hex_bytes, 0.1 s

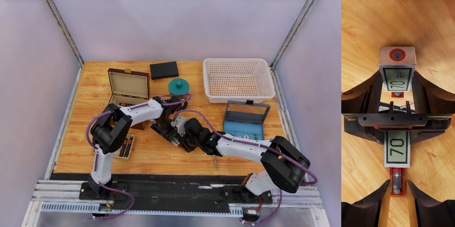R 47 922 383, -52 74 42, 63 0 77, 23. L -9 955 428, 6 100 -1, 64 -4 77, 40. Camera 976, -1 86 50, 100 2 0

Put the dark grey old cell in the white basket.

7CC8058258017F77FFB93800800800800800800FFF
